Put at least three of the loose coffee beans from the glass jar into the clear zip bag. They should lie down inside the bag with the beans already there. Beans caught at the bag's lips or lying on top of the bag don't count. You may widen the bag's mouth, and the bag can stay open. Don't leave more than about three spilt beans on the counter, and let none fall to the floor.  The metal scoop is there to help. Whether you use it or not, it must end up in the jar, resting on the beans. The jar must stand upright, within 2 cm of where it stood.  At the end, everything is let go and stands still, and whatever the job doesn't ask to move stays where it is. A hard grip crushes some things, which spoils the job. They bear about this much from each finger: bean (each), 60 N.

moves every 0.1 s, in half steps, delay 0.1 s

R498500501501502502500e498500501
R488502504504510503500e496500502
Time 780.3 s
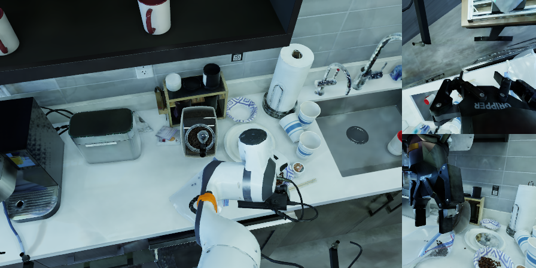C557 R551755347525596484405527517089e497662247

R478504509508522507500e490500503
R463508516514536511500e483500506
R452508524519548515500e475500508
R443508533523560520500e468502512
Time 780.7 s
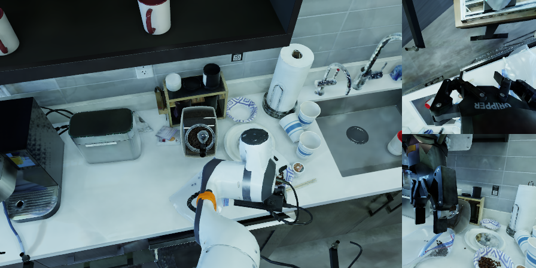C557 R547756348519597485407522528089e496662247

R438506541527572522500e463502515
R433504550526584525500e459502516
R432502557525592528500e455504518
R431498564525600532500e453504522
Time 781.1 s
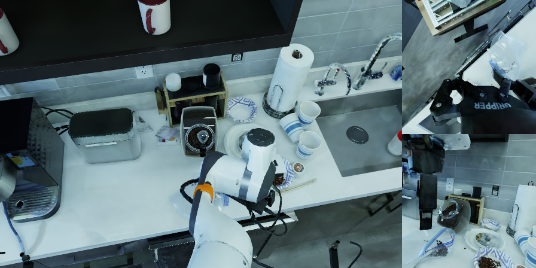C557 R536757354502600493421506561089e492662249

R435496571523606536500e452506524
R440492575520610539500e451506527
R448490578516612541500e450508530
R456486581513612543500e450508530
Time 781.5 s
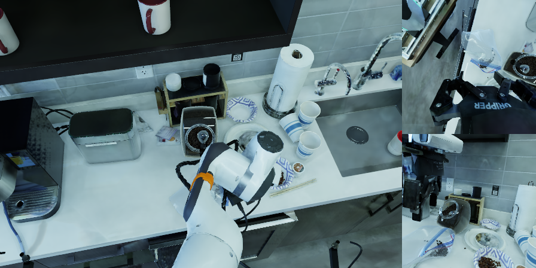C557 R524757365482598509464485592089e487663253

R465486581509610545500e453510531
R475484580507608548500e454510532
R484484575505604549500e455510532
R493484571502598548500e457512531
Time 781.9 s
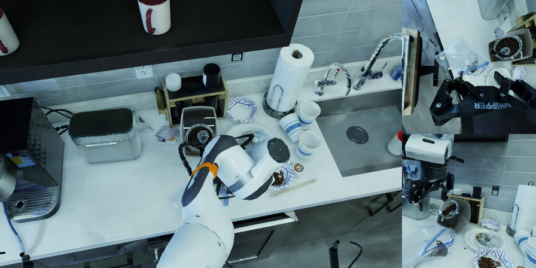C557 R516754379466589531528479593089e481664258

R501484564501592547500e461512529
R507486557499582543500e464512527
R511488548499572538500e467512523
R514490540498562532500e468512521
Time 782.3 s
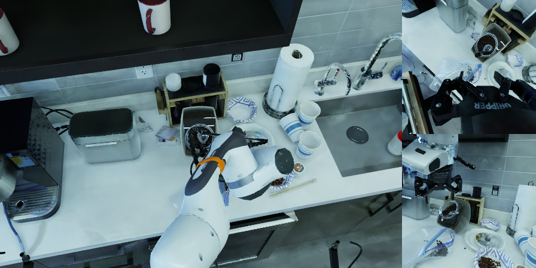C557 R515752388461581545564489576089e478664262

R514492529497550526500e472510516
R512494519497536517500e474510511
R509496509500522509500e478508505
R509496504499514503500
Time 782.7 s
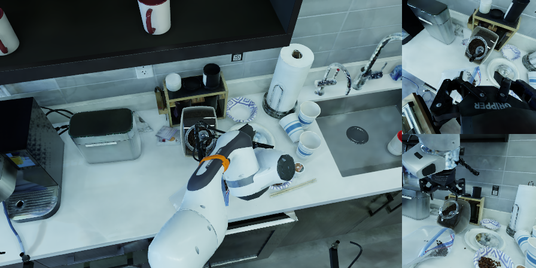C557 R516751392461576552580500560089e477665265

R507496501500510500500
R507498501499508498500
R507496501501508497500
R507496501501508497500
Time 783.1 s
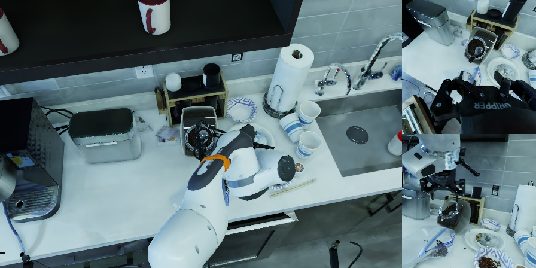C557 R517751393461575553581501558089e477665265

R504498500501506497500
hold
hold
hold
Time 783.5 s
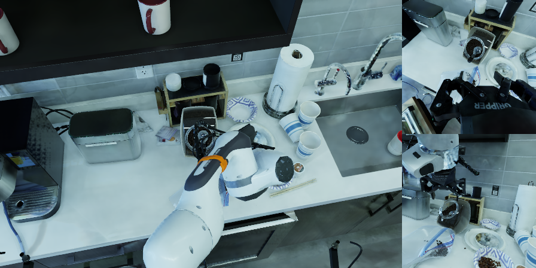C557 R517751393463576554583500556089e475666265

hold
hold
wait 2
R489508505495524516495
R479518508490548530495
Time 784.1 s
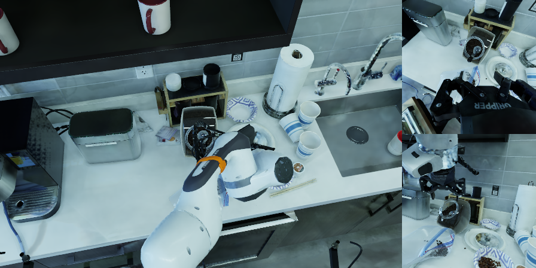C557 R517751393464575555585501553089e473666265

R471528510487564540490
R465534506486572543494
R462532504485574546490
R461530502486576547495
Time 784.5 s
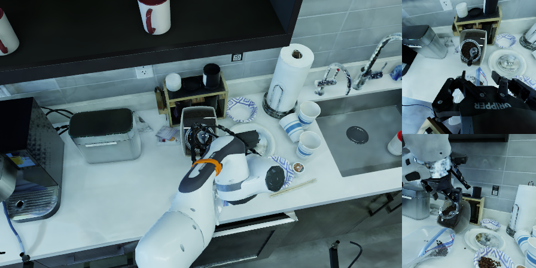C557 R514755395467572562594521525078e471667264

R462528504489576548491
R462526504490576550495
R460526505492574551491
R461526506493572553494
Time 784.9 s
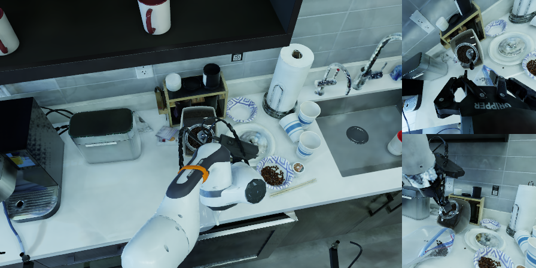C557 R509761397477568570585548481068e467669262

R459526507496572554490
R460526509497570555495
R459528512499568556491
R459532516500566558500
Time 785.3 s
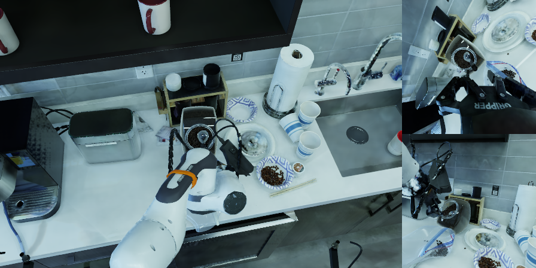C557 R505765397486564576561566455058e465670261

R460536527502564562493
R463536541503562563500
R475542562503558568500e567472596
R483546578505554572500e578472615
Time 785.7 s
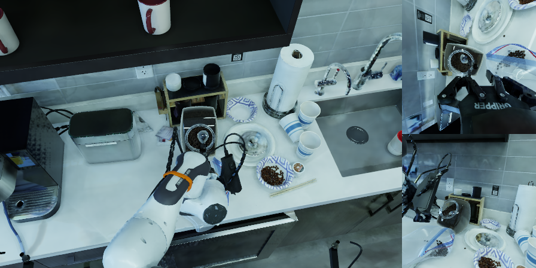C557 R500772398496560580521579442050e465670265

R490528568505536554500
R494508555501518533500
R491488540502504517500
R486482530502498508500
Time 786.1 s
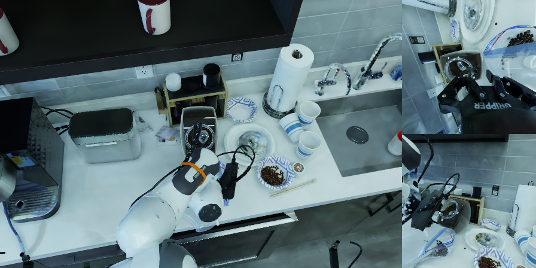C557 R501779404498558581489581442050e469669276

R482484522
R485484519
R488486515
R494492510
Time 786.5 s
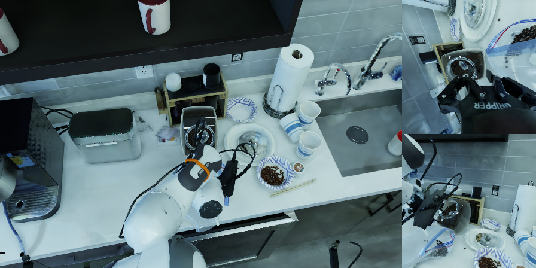C557 R499777407496558582487581442050e473668278

R497496504
hold
hold
hold
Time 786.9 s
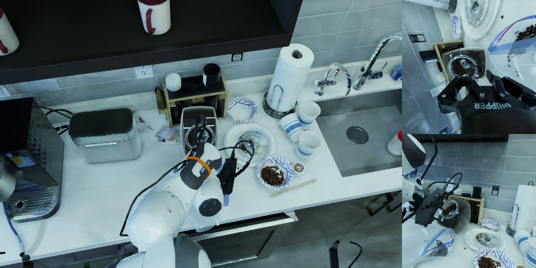C557 R498777407495558582487581442050e475667278

R504500500
R504498500
R504498500
hold
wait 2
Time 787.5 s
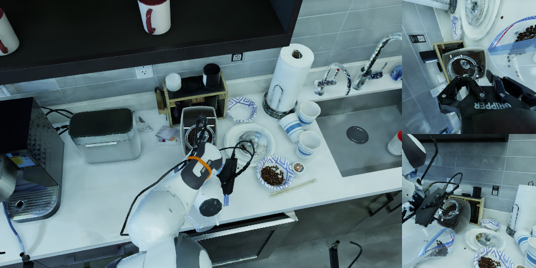C557 R499776407495558582487581442050e475667278

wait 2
R503514519501498497500
R504528538502494495500
R503532550501496497500
R501530555
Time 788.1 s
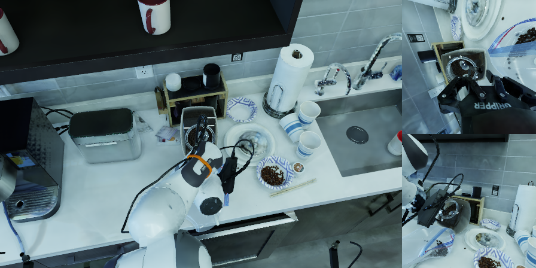C557 R499779409495558581489581442050e475668281

R498518546e474524542
R493512535
R491504522
R489500514
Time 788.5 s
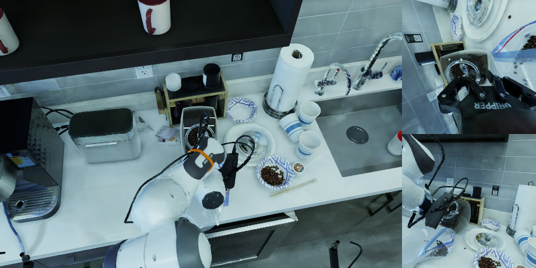C557 R500781415495558582490581442050e474669287

R489490510501498502489
R491484509501498502489
R492476511501498502478
R493468513499500503488
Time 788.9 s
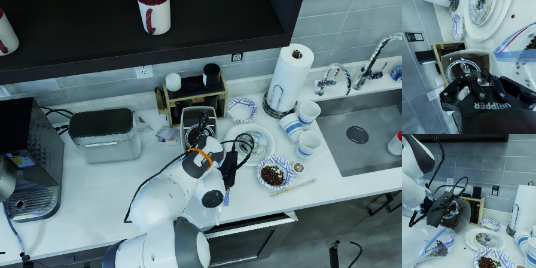C557 R500780416495557582491581443039e474670287

R491464513499500503476
R488462515498500505485
R488462511498500505473
R488464508498500505482
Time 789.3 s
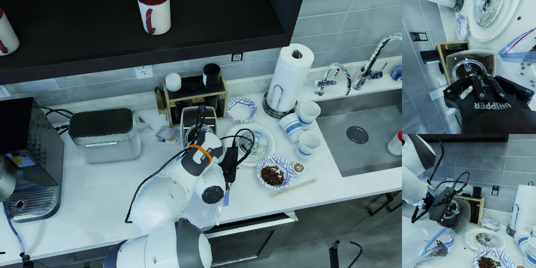C557 R501775418496557582492582443013e476669286

R488460504498500505487e554478486
R487458502498500505490e560476485
R471458501496490493492
R454458503496480479494
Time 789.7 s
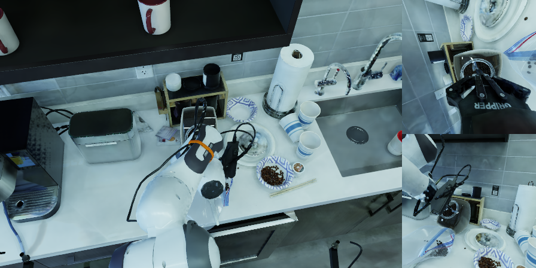C557 R501768420497556583492583444005e479667285

R457476499497480481500
R464484500498486487500
R479492499499492494500
R490496498
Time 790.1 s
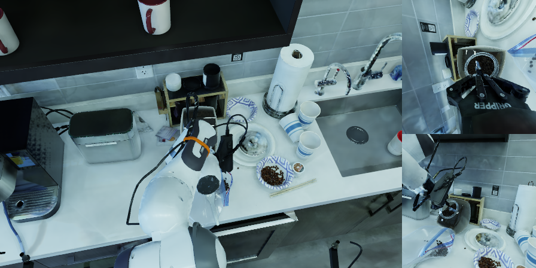C557 R496765420495557582503582443003e481666283

R496496500
R496496500
R493496499
R493498499
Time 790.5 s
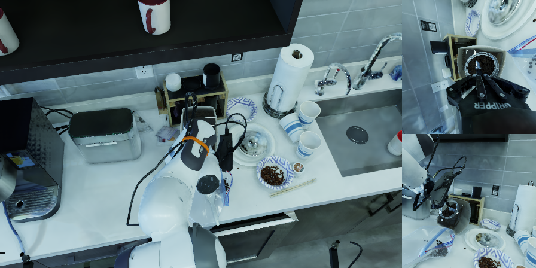C557 R496764420495557582505582443003e481666283

R493498499
hold
hold
hold
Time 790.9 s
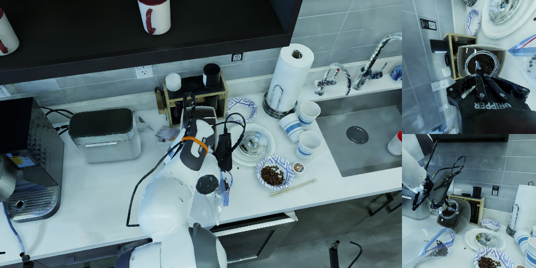C557 R495764420494557582505582443003e481666283

hold
hold
hold
hold
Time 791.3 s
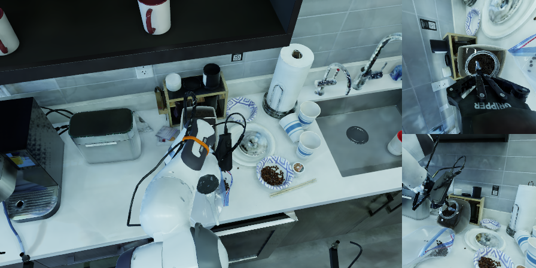C557 R495764420494557582505582443003e482665283

hold
R502498499502482477497
R501496497504462451497
R502498495508448431497
R502504490509440421497
R502508486511436416497
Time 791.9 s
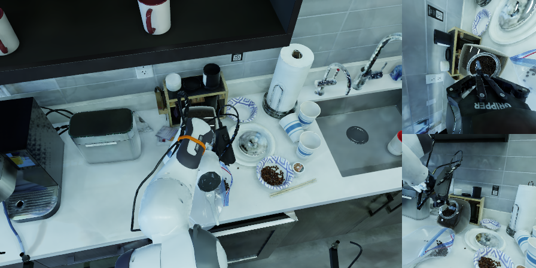C557 R495762421492557582531579447003e480666282

R504510482511434411497
R506510481511434411497
R508512480513434410497
R509512482513436410497
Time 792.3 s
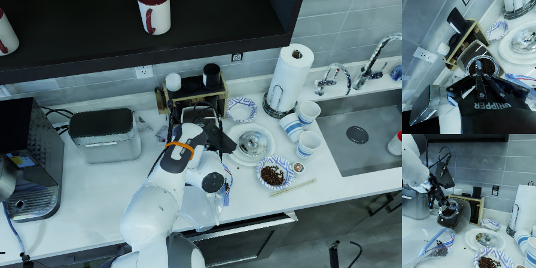C557 R495762420488557581579555473003e469670278

R509514482513436410497
R509514487512436409497
R511514490512436409497
R513514495512436409497
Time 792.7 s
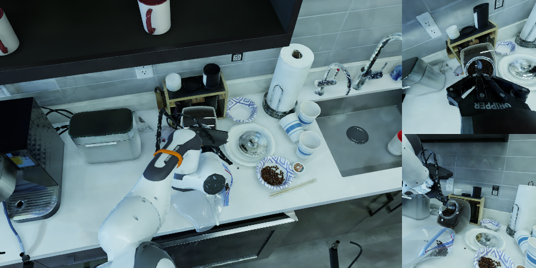C557 R493762419486557581599516506003e457677276

R515516499511436411497
R518518500511436411498
R521520501511436411497
R521522503511436411497
